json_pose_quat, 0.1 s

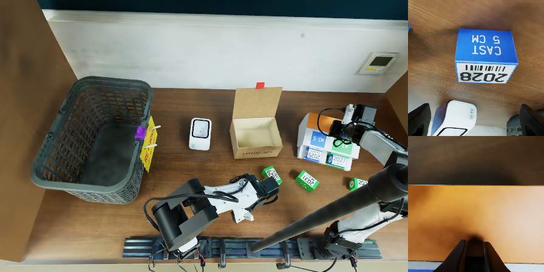R 440 -372 129, 62 -16 -77, -27 -96 -1, 16. L 187 103 90, 46 28 -84, -52 85 0, 75. Camera -119 211 940, 54 -3 -84, 0 -100 4
{"right": {"position": [0.440, -0.372, 0.129], "rotation": [0.040, 0.932, -0.128, 0.337], "gripper": 0.016}, "left": {"position": [0.187, 0.103, 0.090], "rotation": [0.269, -0.260, 0.924, 0.078], "gripper": 0.075}}

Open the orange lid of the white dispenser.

{"right": {"position": [0.440, -0.374, 0.135], "rotation": [0.043, 0.935, -0.132, 0.327], "gripper": 0.013}, "left": {"rotation": [0.269, -0.260, 0.924, 0.077], "gripper": 0.076}}
